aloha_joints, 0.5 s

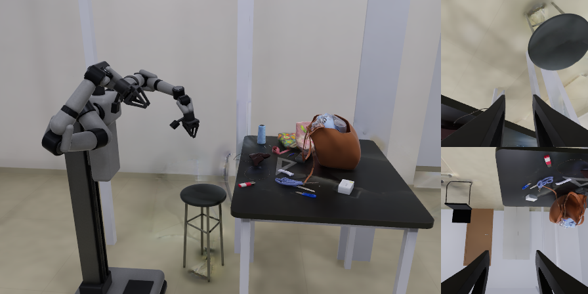R joints 50 95 134 -119 33 -66 -99, 320 -243 423, 79 0 -61, -2 100 -2, 44. L joints -33 86 -28 -138 -23 -16 -80, 429 234 139, 14 10 -99, -57 82 0, 26. Torso joints 701. Base. Camera 748 -1732 796, -8 94 -34, 100 9 0
[-0.572, 1.502, -0.488, -2.405, -0.399, -0.272, -1.398, 0.29, 0.866, 1.649, 2.343, -2.084, 0.573, -1.150, -1.731, 0.49, 0.701, 0.000, 0.000, 0.000]

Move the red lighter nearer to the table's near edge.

[-0.572, 1.502, -0.489, -2.405, -0.399, -0.272, -1.398, 0.29, 0.866, 1.649, 2.344, -2.084, 0.573, -1.150, -1.731, 0.49, 0.701, 0.021, 0.002, 0.000]
